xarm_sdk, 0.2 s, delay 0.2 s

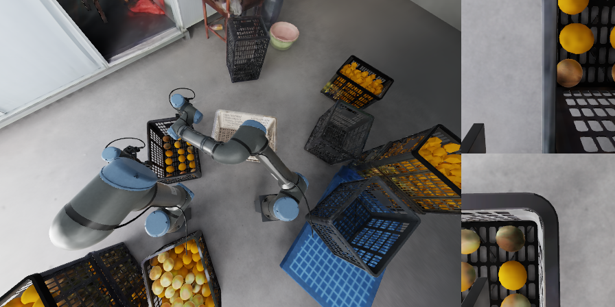R 701 216 345, 22 1 -98, 10 -99 1, 88. L 333 510 352, 0 0 -100, 11 -99 0, 87. Camera 73 5 1326, 31 -8 -95, -10 -99 6
right.set_servo_cartesian([700.7, 216.3, 345.4, 179.5, -12.8, 5.9])
right.set_gripper_position(850)
left.set_servo_cartesian([332.8, 510.3, 351.5, 180.0, -0.1, 6.1])
left.set_gripper_position(847)

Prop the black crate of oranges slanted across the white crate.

right.set_servo_cartesian([704.0, 216.2, 332.8, 179.6, -12.7, 5.9])
right.set_gripper_position(837)
left.set_servo_cartesian([332.7, 510.3, 338.1, 180.0, -0.1, 6.1])
left.set_gripper_position(840)
